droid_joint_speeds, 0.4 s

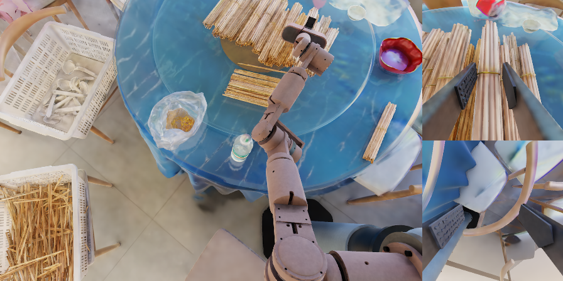R joints -53 64 90 -104 30 138 10, 430 -430 136, 3 -2 -100, -5 -100 2, 82. L joints -140 -94 130 -49 -18 42 -13, 808 189 145, 71 -31 -63, -40 -92 0, 35. Camera 102 525 982, 28 3 -96, 3 -100 -2

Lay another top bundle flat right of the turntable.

[0.00, 0.00, 0.00, 0.00, 0.00, 0.00, 0.00, 0.01, 0.06, -0.11, 0.15, -0.55, 0.17, 0.62, -0.34, 1.00]
